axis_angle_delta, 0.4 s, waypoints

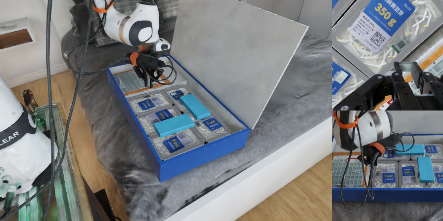R 424 356 137, -13 4 -99, -72 68 13, 22. Camera 216 -453 682, 24 72 -65, 91 -40 -11

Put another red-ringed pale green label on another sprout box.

position: -4.6 -7.7 1.0; rotation: -0.12 0.03 -0.99 34.5; gripper: 1.2
